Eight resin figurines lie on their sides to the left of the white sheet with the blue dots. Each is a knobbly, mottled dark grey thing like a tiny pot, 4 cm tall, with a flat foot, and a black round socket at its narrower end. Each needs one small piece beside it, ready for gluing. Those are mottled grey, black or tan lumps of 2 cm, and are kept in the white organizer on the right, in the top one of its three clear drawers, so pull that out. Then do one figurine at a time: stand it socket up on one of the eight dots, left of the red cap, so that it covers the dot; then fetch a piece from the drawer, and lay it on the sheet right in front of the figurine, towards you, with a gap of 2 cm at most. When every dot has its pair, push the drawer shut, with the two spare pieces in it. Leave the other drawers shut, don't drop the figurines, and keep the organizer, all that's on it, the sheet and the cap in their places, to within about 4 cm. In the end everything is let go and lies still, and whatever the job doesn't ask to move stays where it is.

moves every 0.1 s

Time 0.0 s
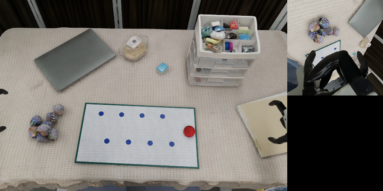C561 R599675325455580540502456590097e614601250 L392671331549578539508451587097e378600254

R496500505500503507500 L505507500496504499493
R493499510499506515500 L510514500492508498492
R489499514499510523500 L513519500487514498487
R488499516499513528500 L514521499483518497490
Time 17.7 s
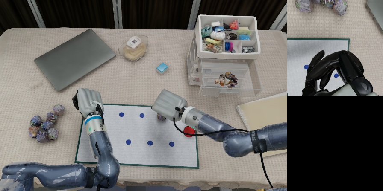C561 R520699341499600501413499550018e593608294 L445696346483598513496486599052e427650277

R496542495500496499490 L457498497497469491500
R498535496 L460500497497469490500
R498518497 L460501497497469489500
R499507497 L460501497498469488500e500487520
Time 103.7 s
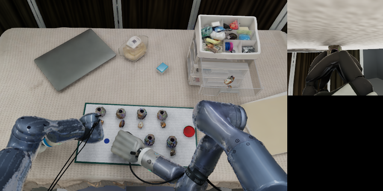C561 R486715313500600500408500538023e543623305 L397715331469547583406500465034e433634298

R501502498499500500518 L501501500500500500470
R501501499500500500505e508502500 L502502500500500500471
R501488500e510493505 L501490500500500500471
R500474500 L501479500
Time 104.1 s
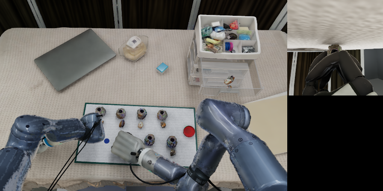C561 R486712312500600500408500538032e545621305 L398712331470547583406500466034e432633299

R499463502 L496469500
R499460501 L496466500
R500475502 L497478499e490482508
R500491501 L497492499e498491505
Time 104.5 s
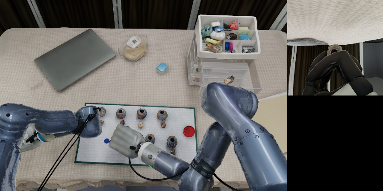C561 R486701312500600500408500538032e546613309 L397702331469547583406500466034e426626302

hold
hold
hold
hold
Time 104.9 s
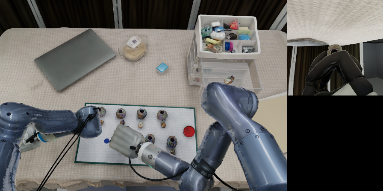C561 R486701312500600500408500538032e546612309 L397703331469547583406500466034e426625302

R506490504 L504492500498506499490
R512480508 L509485499495511498490
R525473518500502500505 L513486498492519499490
R535470523500503500505 L516492498489525499490
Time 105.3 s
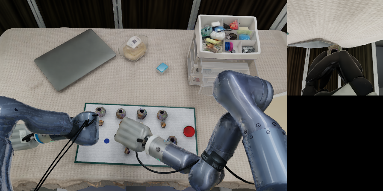C561 R493692316499600499408499539033e552603311 L403698331489555583401500487034e422620304

R545469530500505499505 L518496497486529499490
R548469532500505499500 L517496498486531500490e496477508
R550468534501505499505 L518497499487532502490e502478509
R551468533501506499500 L519497500487533504490
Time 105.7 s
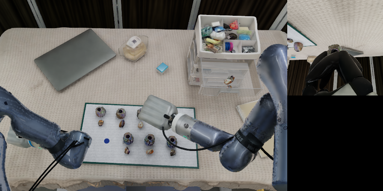C561 R511680328498600498411500546036e566583308 L410697329522571567405500531034e421612306

R551469533501506499505 L520498500487532505490
R551469533501505499500 L520499500488532507490
R553473535501505499505 L521499500489532508490
R555476536501505498500 L521499499489532509490
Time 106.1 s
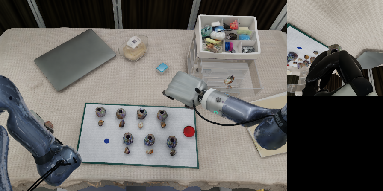C561 R530668341497600497415499553039e577567299 L418697328538585537429501570034e425608309

R557482536501505498500 L521499500491532510490
R557486536502505498500e518491483 L521500499492533511490
R559493535501505498500 L522501498493533512490
R558496535501505498500 L523501498495533513490
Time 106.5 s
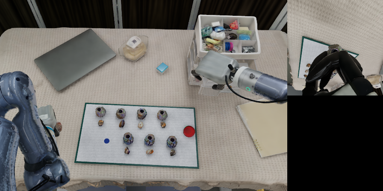C561 R553663355496600497420499559039e584564294 L426696328533594510468501595034e433606311

R557500535501505498500 L523500498497533514490
R554503533500504499500 L523500497497533514490
R546512528500503498500 L522501497499533514490e524514497
R538520522 L522501497501533514490e522518495
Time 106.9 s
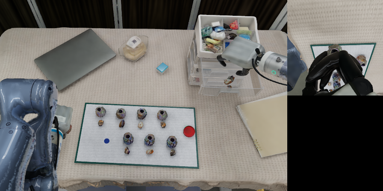C561 R573665368497600498423499564039e587573296 L434696327514599496514502599034e444611310

R521527511 L523501497503532513490
R511530504 L523500498504532513490
R502520500 L523501497506533513490
R500507500 L523501496507533512490
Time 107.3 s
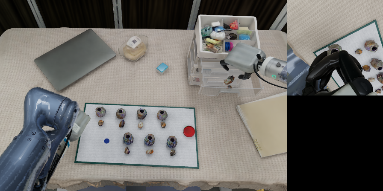C561 R577673370498600497423501564039e589582298 L443696327493600502557502582034e452620307

L523502495508533511490e500522489
L522501496509533510490e473510499
L521503495509532506490
L521502496510531505490
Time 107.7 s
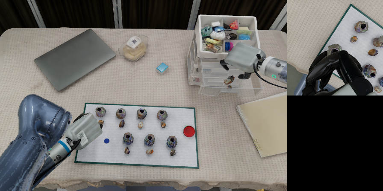C561 R577673370498600497423500564039e589582298 L452696326484596523588503547034e447626304

L521504494512532505490e485511495
L522505493512532503490
L519508493512531502490
L520508494512532501490e483509494
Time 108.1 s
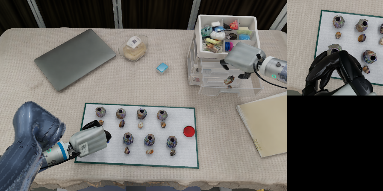C561 R577673370498600497423500564039e589583298 L459697326493589544600503509034e443630302

L518512494511529500490e477505495
L514514496510525500490
L508521496507516500490
L505527496504510499490
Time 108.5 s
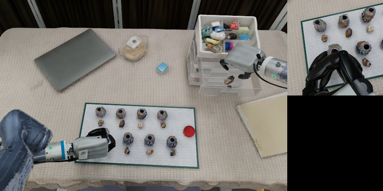C561 R577673370498600497423500564039e589583298 L466704325512581557596504473034e434634298

L502519496501504500490e482507490
L500507497e490499499
hold
hold
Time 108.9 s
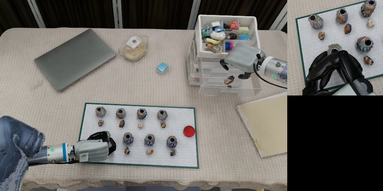C561 R577673370498600497423500564040e589583298 L466708324513581557596505471034e430636296

hold
R500509499 L501507498499500501490
R500517499 L501514498499500502490
R500522498499501501500 L502514497
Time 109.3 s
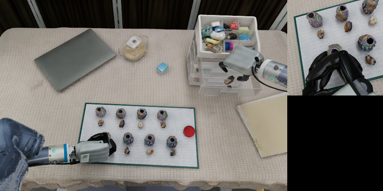C561 R577677370498600497423500564040e589586299 L466711323512582556596506471034e429637295

R500521499 L502511497
R501517499 L502506498500500500530e492499499
R500512499 L501502499500500500530e492495502
R500505500500500500479 L500499501500500500523
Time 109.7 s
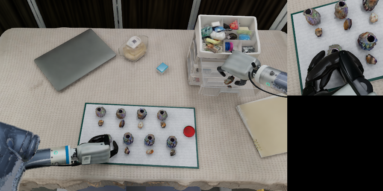C561 R577683370497600497424500565037e589591299 L466713323512582556596506471050e427637295

R500502500500500500479 L500500500500500500506
R501501500500500500481 L500489499
R500501499500500500493 L500477500
R500500499500500500493 L501466502e504470524
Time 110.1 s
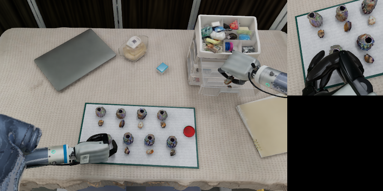C561 R577684370497600497424500564014e589592299 L466707323511582556596507472051e429633298

L502462501e502466524
R500500500500500500492 L502476501
R500501500500500500492 L502492501
R500487500500500500492
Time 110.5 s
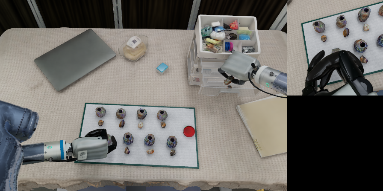C561 R577683370497600497424500565013e589591299 L466699323512582557596506471051e429625303

R500474500
R501462502 Le494494502
R501459501 Le493494502
R501474501
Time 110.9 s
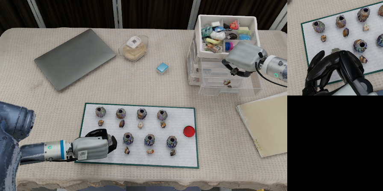C561 R577670370497600497424499565013e589580298 L466699323512582556596506471051e427625303

R501490501
hold
hold
hold
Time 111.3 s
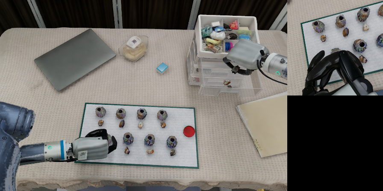C561 R577669370497600497424499565013e588578297 L466699323512582556596506471051e427624303

hold
hold
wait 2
R493491497 L489494500498497501500
R485482493 L479488500496494501500
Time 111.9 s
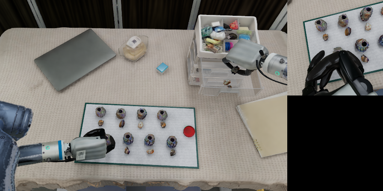C561 R575667369498600497424500564013e588576297 L463698323509583555596506474052e425623304

R467482485500497500492 L464487500491488500500
R454489478500495501492 L454490499487483500500
R443496472499493502492 L444492499485480500500e463477494
R441498471499493502492 L442493500484479498500e460475490
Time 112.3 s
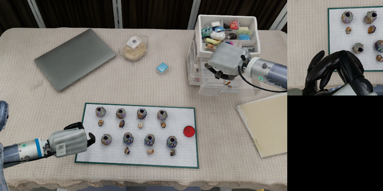C561 R557663359498600497419500558013e584566295 L444694322499592538600502498052e415615303

R439500470498493502492 L440493500485478497500
R439501470498493502492 L442494499486478497500
R440506469498492501492 L447494500488481496500
R440510469498492501492 L452494500489484496500e474484484
